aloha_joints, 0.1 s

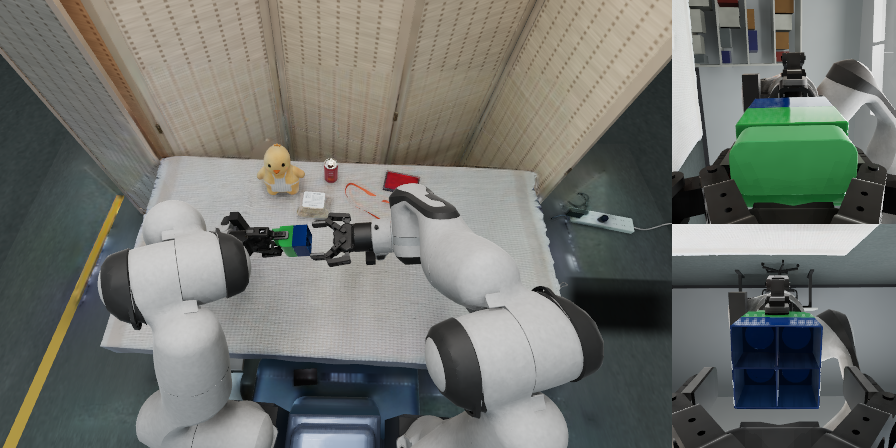R joints 26 8 -11 -136 94 104 -7, 447 95 272, -5 98 -17, -100 -5 0, 85. L joints -7 27 33 -132 -82 60 22, 447 168 254, 5 -98 17, -1 17 99, 60. Camera 3 10 1147, 49 3 -87, 7 -100 1
[-0.130, 0.466, 0.576, -2.301, -1.423, 1.054, 0.392, 0.71, 0.455, 0.139, -0.200, -2.366, 1.639, 1.810, -0.130, 1.00]

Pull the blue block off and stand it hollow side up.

[-0.130, 0.466, 0.576, -2.301, -1.423, 1.054, 0.392, 0.23, 0.471, 0.199, -0.178, -2.318, 1.677, 1.822, -0.140, 1.00]
